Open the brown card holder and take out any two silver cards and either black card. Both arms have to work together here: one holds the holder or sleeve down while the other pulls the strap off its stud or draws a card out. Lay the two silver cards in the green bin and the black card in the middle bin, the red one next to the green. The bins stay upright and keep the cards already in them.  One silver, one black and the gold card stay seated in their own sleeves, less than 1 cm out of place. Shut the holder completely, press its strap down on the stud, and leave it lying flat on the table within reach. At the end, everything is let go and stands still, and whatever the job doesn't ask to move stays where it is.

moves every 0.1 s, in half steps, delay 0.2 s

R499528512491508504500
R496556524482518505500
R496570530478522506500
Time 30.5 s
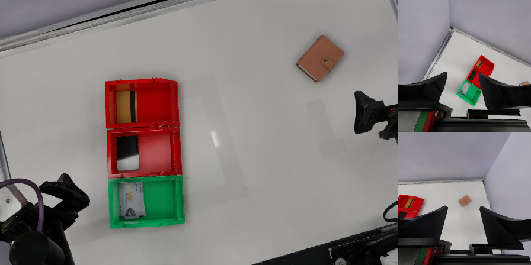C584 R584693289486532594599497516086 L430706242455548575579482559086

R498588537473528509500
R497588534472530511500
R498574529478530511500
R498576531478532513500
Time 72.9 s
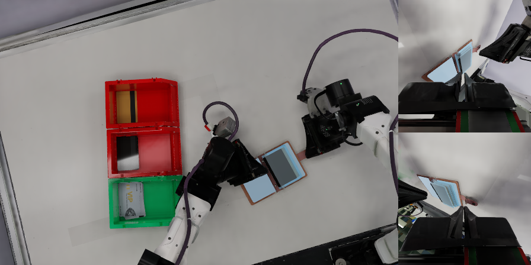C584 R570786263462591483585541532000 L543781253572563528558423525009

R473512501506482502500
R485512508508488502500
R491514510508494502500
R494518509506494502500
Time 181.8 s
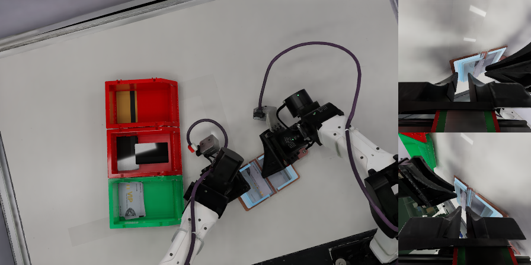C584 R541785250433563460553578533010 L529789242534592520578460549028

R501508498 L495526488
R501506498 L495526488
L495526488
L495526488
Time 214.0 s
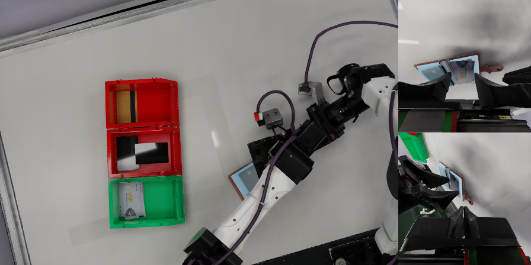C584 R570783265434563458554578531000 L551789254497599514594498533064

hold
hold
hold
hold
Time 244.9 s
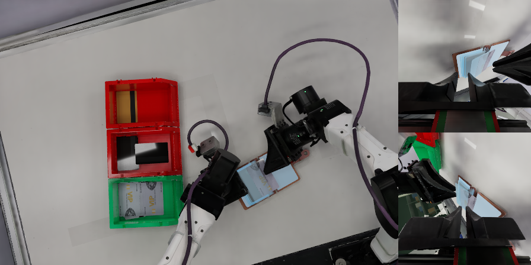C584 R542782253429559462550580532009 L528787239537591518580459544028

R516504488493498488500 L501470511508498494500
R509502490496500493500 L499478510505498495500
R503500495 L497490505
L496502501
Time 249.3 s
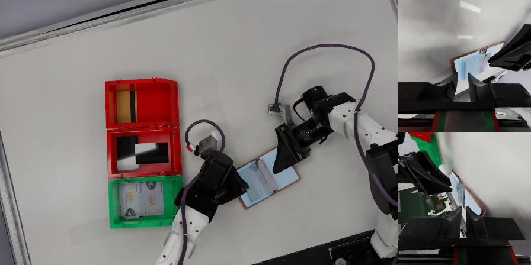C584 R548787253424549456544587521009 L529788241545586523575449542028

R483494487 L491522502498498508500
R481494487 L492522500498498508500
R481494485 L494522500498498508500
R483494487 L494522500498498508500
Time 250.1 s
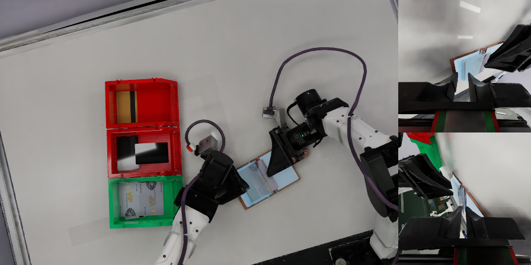C584 R544788251424547456544588519009 L529788241545586523575449542028

R496494493506500500500 L492522500498498508500
R495494495506498500500 L492522500500498508500
R498496499 L492522500500498508500
L492522500500498508500
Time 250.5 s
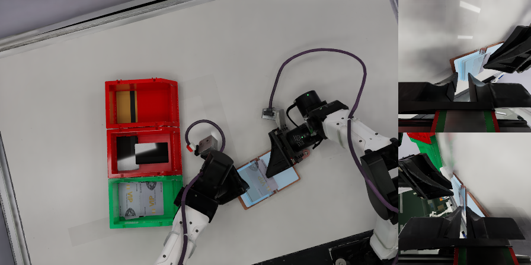C584 R544788250423548457543588520009 L529788241545586523575449542028

L492522500500498508500
L492522500500498508500
L491522502500498508500
L491522502500498508500
L492522500500498508500
R502500501500500500495 L492522500500498508500
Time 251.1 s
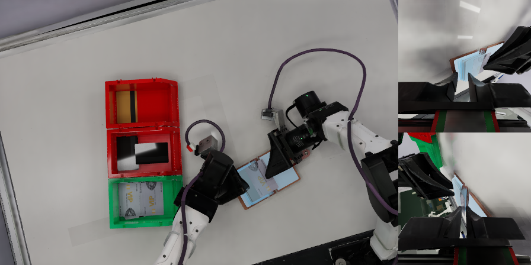C584 R543788250424548457543588521009 L529788241545586523575449542028

R502498501500500500495 L492522500498498508500
R502498501500500500494 L492522500500498508500
R500498500500500500495 L492522500500498508500
R500500500500500500495 L492522500500498508500
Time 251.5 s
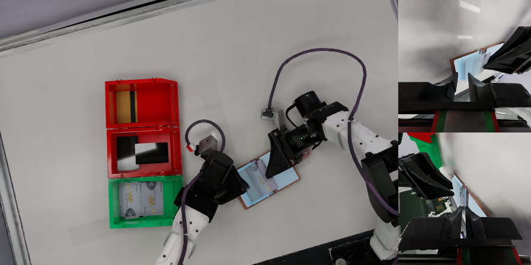C584 R544788250424549457544587521006 L529788241545586523575449542028

R500500500500500500495 L492522500500498508500
R511500507499500502495 L492522500498498508500
R520498512497500503495 L492522500500498508500
R531498515497500505495 L492522500500498508500
R540498519494500507495 L490524499498498508500
R543500518492500506496 L485524494497498512500
R539500515492500506496 L479526486494498513500
R535498509492500506496 L476524481492500514500
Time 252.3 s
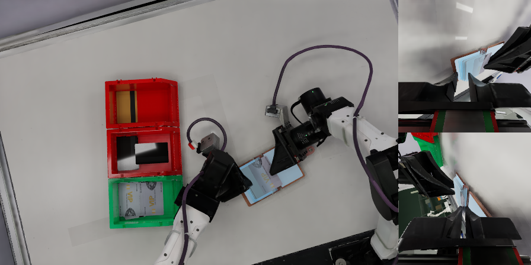C584 R547786252423548458542588523005 L532788244548584526573445540029

R537488510492500506496 L475524479490500516500
R536482512492500508496 L481518478491502512500
R526490505492498506497 L482518481491502510500
R515500498491498504497 L484516481491502510500
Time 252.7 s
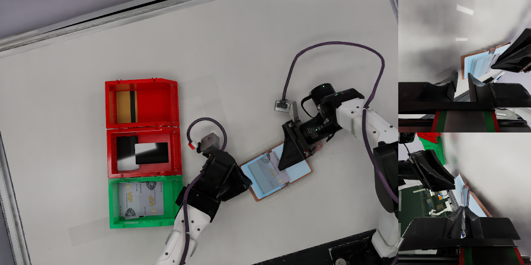C584 R552784255422546458540589521004 L531789244547584527574446541028

R506508491491498504498 L484516481491502510500
R503512490491498502498 L484516481491502510500
R502514492493498502498 L484516481494502509500
R502516494493498502498 L486516484494502507500
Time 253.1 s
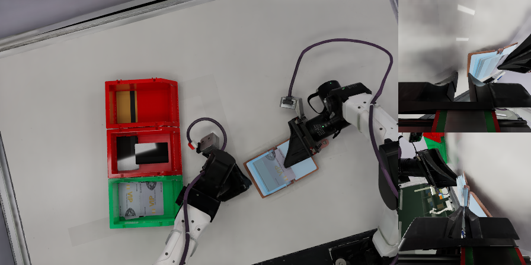C584 R554781256421544458539590521003 L531789244546585526574447541028

R501514496493498502498 L488516484494502507500
R501512496 L488516484494502507500
R501508496 L488516484494502507500
R501506498 L488516484494502507500
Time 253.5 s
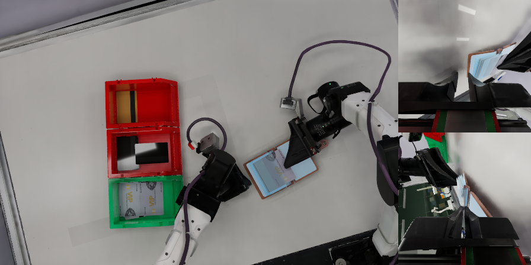C584 R554782256420541456537591519003 L531789244545585526575448541028

R502506499 L488516484494502507500
R502506499 L488516484494502507500
R502506499 L488516484494502507500
R502506499 L488516484494502507500
R502504499 L488516484494502507500
R502504499 L488516484494502507500
R502504499 L488516484494502507500
R502504499 L488516484494502507500
L488516484494502507500
L492496492494504509500
L498476499493504511500
L501470502486504521493
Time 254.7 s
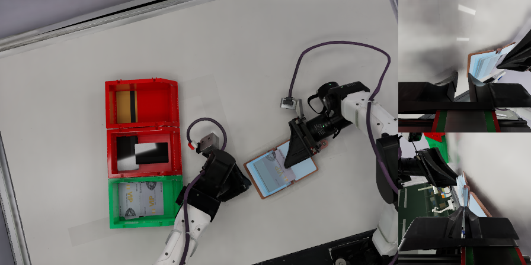C584 R554782256420541456537591518003 L531789244545585526575448541028

L512464509484504529493
L522460516483502531488
L537454518486502529493
L540456519487502525489
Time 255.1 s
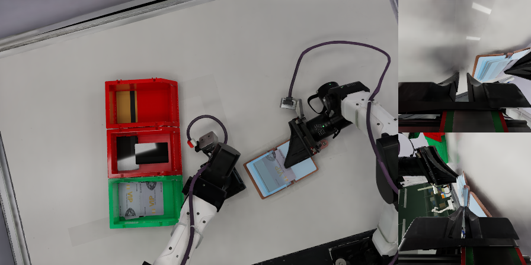C584 R554782256420541456537591518003 L527790243530594516582466546021

L540458519488500520493
L539462517492496512500
L536466514493494511493
L539466517493494511493
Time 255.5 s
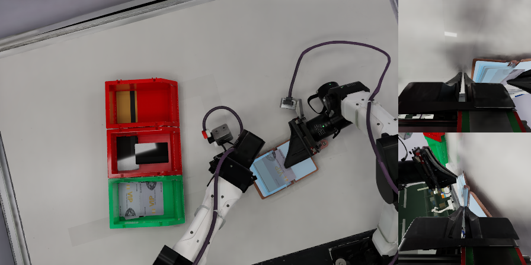C584 R554783256420541456537591518003 L529790244508600504589491544007

L546466523495494509500
L546464521500492500500
L538464512504492493500
L535464509508490488500
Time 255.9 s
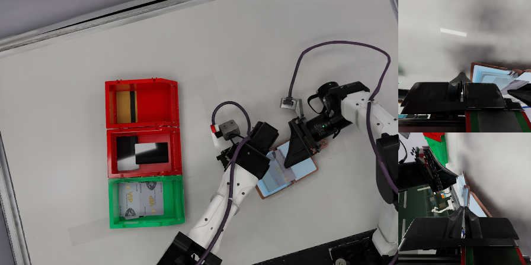C584 R554783256420541456537591518003 L530791245494600497590507543000

L539464517511492482500
L544464522512492480500
L546464523512492478500
L546466523512492478500
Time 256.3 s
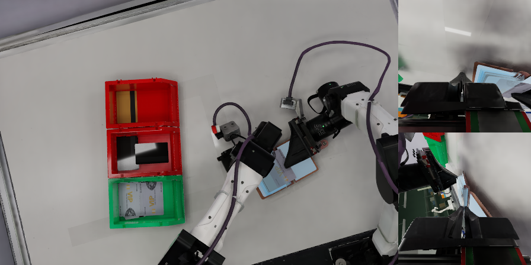C584 R554783256420541456537591518003 L529791244491599495589511543000

L542466522512494480500
L534470520510498484500
L523472515509500488500
L512478509506500491500
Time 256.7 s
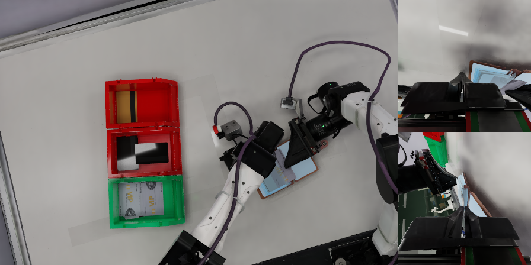C584 R554783256420541456537591518003 L532790245495600497588506547000

L503484505
L498492501
L492504498
L493510496
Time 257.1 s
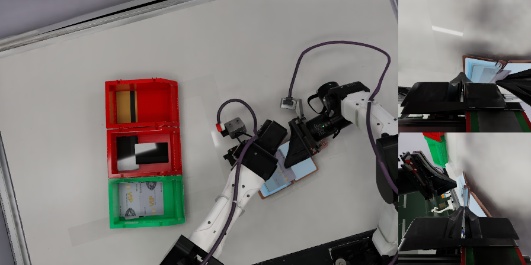C584 R554783256420541456537591518003 L535786247500600500588499547000

L493510496
L493510496
L493510496
L493510496
L493508496
L495508495
L497506497
L499506498
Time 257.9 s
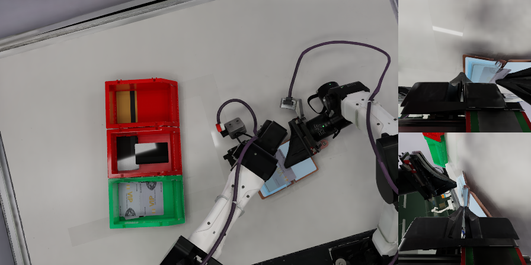C584 R554783256420541456537591518003 L535786246500600500588500547000

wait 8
L502508501
L504512501
L505518503
L505522503
L505528503
L505530505
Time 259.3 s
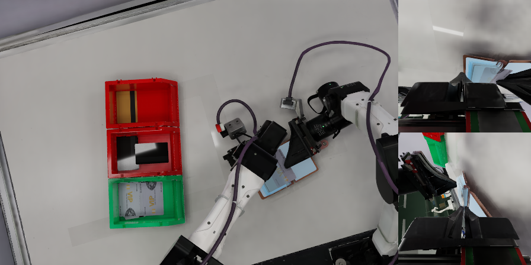C584 R554783256420541456537591518003 L535787246500600500588500547000

L505528503
L503528503
L504530501
L504532501
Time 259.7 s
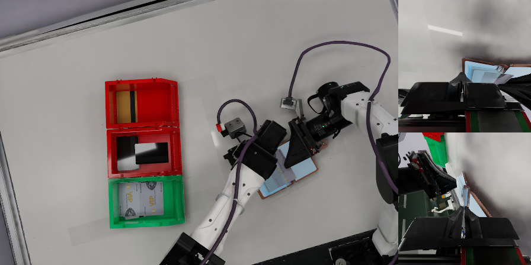C584 R554783256420541456537591518003 L535789247500600500588500547000

L504526501
L504522501
L504522501
L504522501
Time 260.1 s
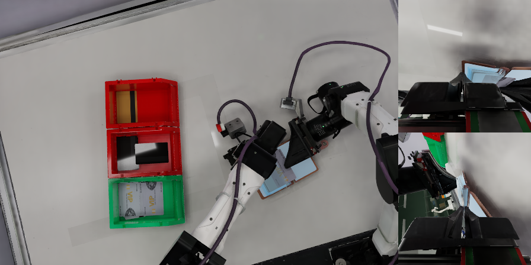C584 R554783256420541456537591518003 L535791247500600500588500547000

L504522501
L502522501
L504522501
L502522501
L504520501
L504520501
L502520501
L502520501
L502520501
L504520501
L502520501
L502520501
R505500503500500500504 L502520501
R511500507 L502520501
R512498508 L504520501
R514498508498500501500 L502520501
R520498510 L502520501
R522498512 L502520501
R522496512 L502520501
R520494512 L502520501
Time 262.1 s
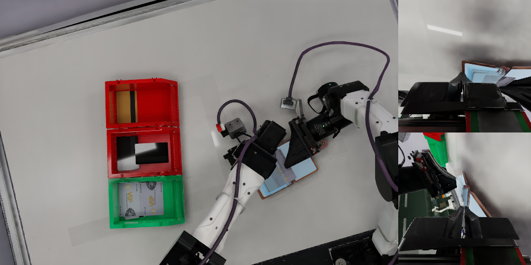C584 R555783256420540455536592518003 L535791247500600500588500547000

R518494511 L502520501
R516494510 L502520501
R515494512 L502520501
R513494512 L500520500
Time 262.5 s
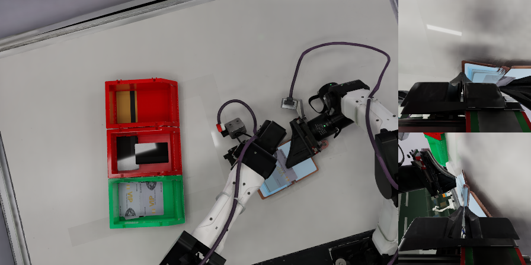C584 R555783256420539455535592517003 L535791247501600500588499547000

R511494511 L500520500
R508496510 L498520499
R504496509 L496520499
R500498508 L494520498498500506500
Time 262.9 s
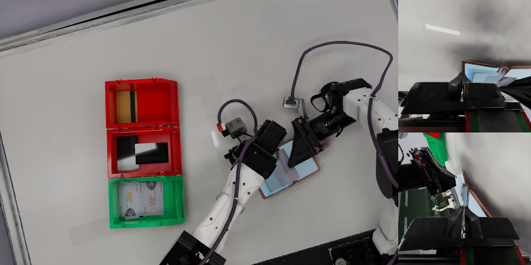C584 R557783256421541454537591517003 L536791247502600500588498547000

R496498507 L492520498498500506500
R495500505 L492520498498500508500
R495500505 L492520498498500508500
R495500505 L492520498498500508500
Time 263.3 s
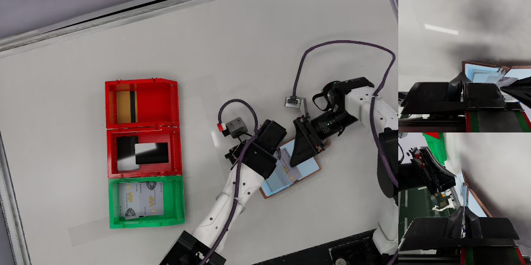C584 R558783257421541454538591517003 L537791247503600500588498547000

R495500505 L492520498498500508500
R495500505 L492520498498500508500
R495500503 L492520498498500508500
R495500503 L492520498498500508500
R495500503 L492520498498500508500
R504500507503502505490 L492520498498500508500
R511502511 L492520498498500508500
R519502515500500506498 L492520498498500506500
R526500519500500506498 L492520498498500506500
R532498521 L490520497498500508500
R535496518 L489520495498500508500
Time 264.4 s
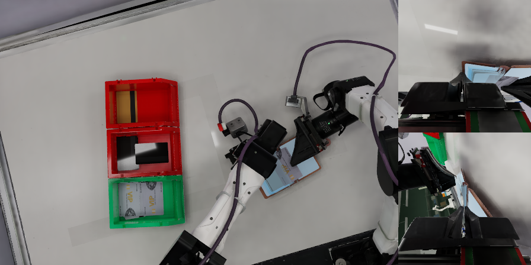C584 R559783257421540454536592517003 L537791247503600500588497547000

R530494510 L487520494497500510500
R530490504498498501498 L485520494497500510500
R532484503495496503499 L484520491497500512500
R526486497493496502499 L484520491497500512500
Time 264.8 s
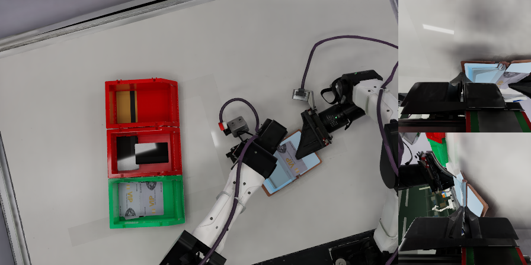C584 R562783262419539457534592518002 L538791248505600501588495547000

R515488490495494503500 L482520491497500512500
R501488480493492502500 L482520491497500512500
R496488478493494502500 L482520491497500512500
R495488482493494502500 L482520491497500512500
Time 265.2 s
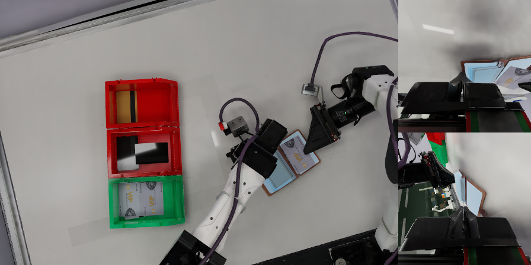C584 R567782265418539458535592518000 L538791248505600501588495547000

R495490482493496502500 L482520491497500512500
R494490484493496502500 L482520491497500512500
R493494488496496501500 L482520491497500512500
R494496490 L482520491497500512500
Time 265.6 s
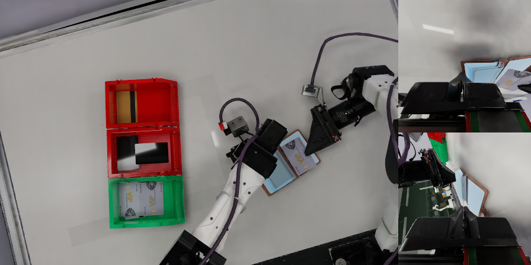C584 R567782263418538457534592517000 L538791248505600501588495547000

R497498495 L482520491497500512500
L482520491497500512500
L482520491497500512500
L482520491497500512500
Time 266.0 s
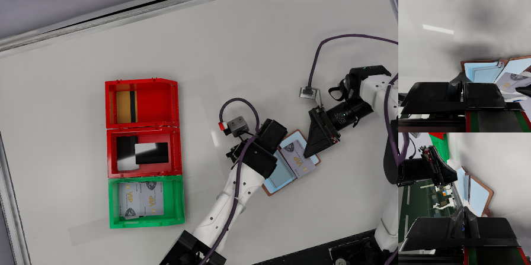C584 R566781262419537455534593517000 L538791248505600501588495547000

L482520491497500512500
L491506495497500512500
L498490499497500512500
L496464499497500512500
L493438496499500510500
R498498499499504502500 L493428496508500492514
R496494499497504503500 L493420496515502475507
